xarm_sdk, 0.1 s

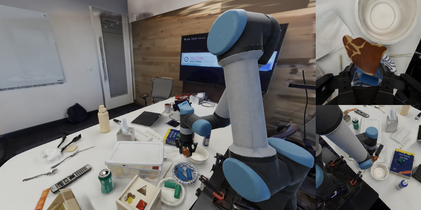R 381 -71 126, -6 -3 -100, -97 -22 6, 47. Camera 100 526 684, 61 -71 -36, -75 -66 1
arm.set_servo_cartesian([380.8, -70.8, 125.5, 176.3, -0.8, -77.4])
arm.set_gripper_position(471)

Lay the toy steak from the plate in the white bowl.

arm.set_servo_cartesian([349.9, -165.5, 106.8, 172.3, -0.1, -79.7])
arm.set_gripper_position(79)
